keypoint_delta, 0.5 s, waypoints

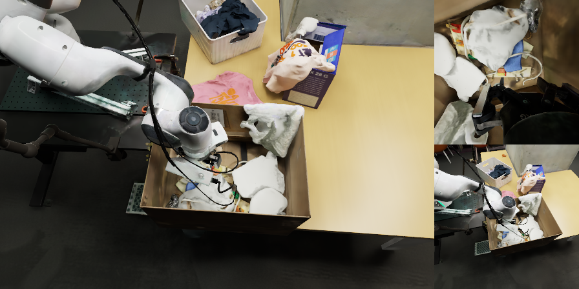R -64 914 407, -2 99 13, -94 -6 34, 89. Camera 1046, 0 89 46, 100 0 0

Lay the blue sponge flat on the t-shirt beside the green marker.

R506509497507499505496501501
